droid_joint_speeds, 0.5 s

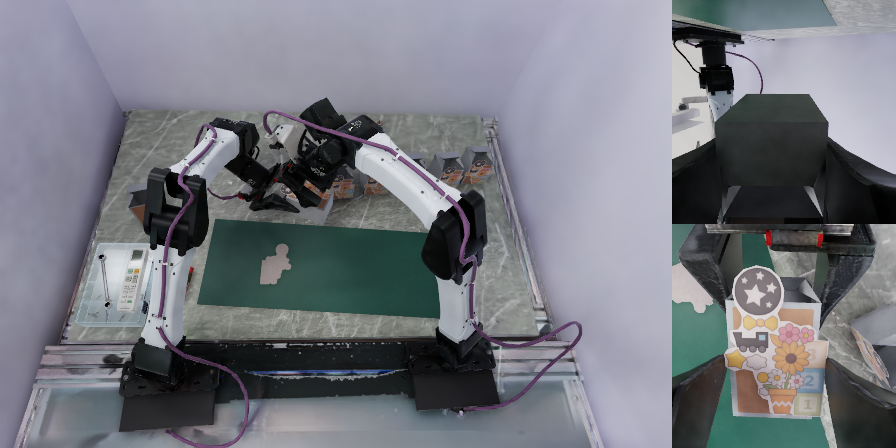R joints 37 115 111 -58 -15 -24, 355 -3 183, 21 48 -85, 90 -43 -2, 73. L joints -18 139 117 -79 54 -77, 365 21 129, -35 -73 -58, 90 -43 0, 63. Camera -160 24 952, 48 -9 -87, -8 -100 6

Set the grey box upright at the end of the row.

[0.00, 0.01, 0.01, -0.01, -0.01, -0.02, 0.00, 0.00, 0.00, 0.00, 0.00, 0.00, 0.00, 0.41]
